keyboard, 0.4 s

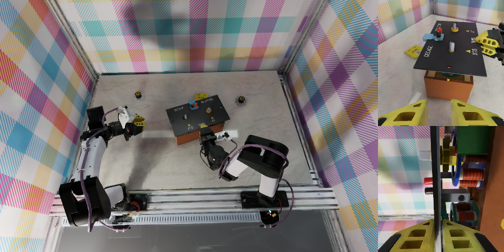R 57 821 460, -26 1 97, 0 100 -1, 5. L -199 747 445, 83 31 46, 49 -1 -87, 19. Camera 959, -1 87 49, 100 1 0

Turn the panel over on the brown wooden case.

R> f4 x5 L> x1
